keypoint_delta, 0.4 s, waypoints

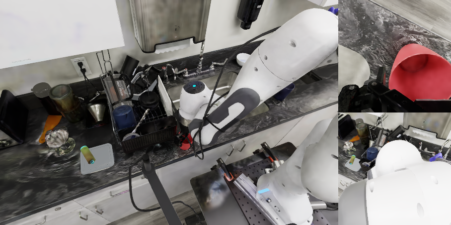R 81 744 431, 0 100 0, -69 0 -72, 88. Camera 810, 0 78 63, 100 0 0

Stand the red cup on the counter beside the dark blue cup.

R497504503506500502498500497
